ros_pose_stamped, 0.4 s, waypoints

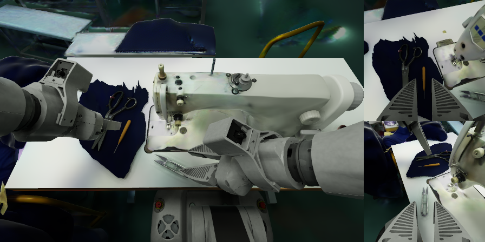R 440 126 110, 25 57 -79, 92 -40 0, 42. L 543 339 110, 43 -11 -90, -26 -97 -1, 34. Camera 304 145 531, 51 0 -86, 1 -100 0
right_pose: {position: {x: 0.4397, y: 0.1258, z: 0.1099}, orientation: {x: -0.789, y: -0.520, z: -0.273, w: 0.178}}
right_gripper: {position: 0.0421}
left_pose: {position: {x: 0.5432, y: 0.3388, z: 0.1099}, orientation: {x: 0.966, y: -0.128, z: 0.224, w: 0.027}}
left_gripper: {position: 0.0341}

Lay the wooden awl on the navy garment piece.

finished: true
